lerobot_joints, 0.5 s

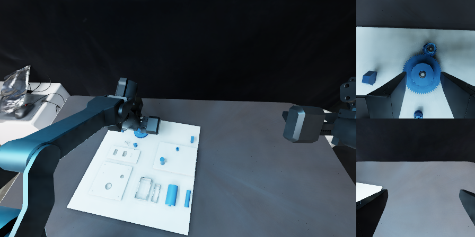R joints 0 68 75 -45 -1 1, 347 -247 302, 79 2 -62, 0 -100 -3, 86. L joints -8 117 85 -35 0 0, 469 185 57, 40 -6 -92, -14 -99 0, 40. Camera 147 39 557, 59 -1 -81, 1 -100 2
{"right_j1.pos": -0.5, "right_j2.pos": 68.3, "right_j3.pos": 74.6, "right_j4.pos": -44.7, "right_j5.pos": -1.4, "right_j6.pos": 1.1, "right_grip.pos": 100, "left_j1.pos": -8.0, "left_j2.pos": 116.8, "left_j3.pos": 85.1, "left_j4.pos": -34.8, "left_j5.pos": 0.0, "left_j6.pos": -0.1, "left_grip.pos": 47}

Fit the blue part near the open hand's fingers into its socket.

{"right_j1.pos": -0.5, "right_j2.pos": 68.3, "right_j3.pos": 74.6, "right_j4.pos": -44.7, "right_j5.pos": -1.4, "right_j6.pos": 1.1, "right_grip.pos": 100, "left_j1.pos": 1.1, "left_j2.pos": 120.1, "left_j3.pos": 91.1, "left_j4.pos": -41.2, "left_j5.pos": 3.8, "left_j6.pos": 11.5, "left_grip.pos": 48}
